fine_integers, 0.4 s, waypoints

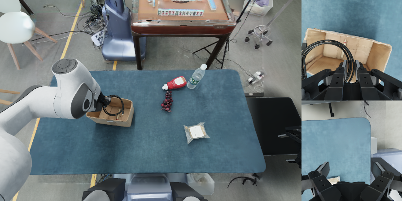R 321 -562 299, -3 0 -100, -100 0 3, 85. L 484 244 230, 0 0 -100, -12 99 0, 15. Camera 257 -14 874, 38 2 -92, 6 -100 1
32106,-56157,29943,22004,-22090,-385,8493,48421,24382,22976,-1868,31323,-16,1506

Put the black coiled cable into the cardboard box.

32102,-56160,29943,21999,-22088,-373,8495,48765,24364,10808,-920,31371,-9,8
